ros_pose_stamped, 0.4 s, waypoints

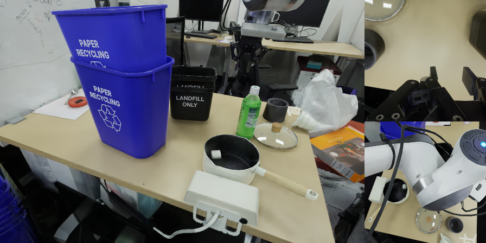R 708 -166 231, 15 -4 -99, 71 70 8, 40. Camera 258 506 468, 65 -54 -54, -63 -78 2
pose: {position: {x: 0.7076, y: -0.1661, z: 0.2311}, orientation: {x: 0.388, y: 0.919, z: 0.011, w: 0.075}}
gripper: {position: 0.0404}

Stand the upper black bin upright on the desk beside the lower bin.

pose: {position: {x: 0.7652, y: -0.0799, z: 0.2579}, orientation: {x: 0.376, y: 0.922, z: -0.020, w: 0.088}}
gripper: {position: 0.0396}
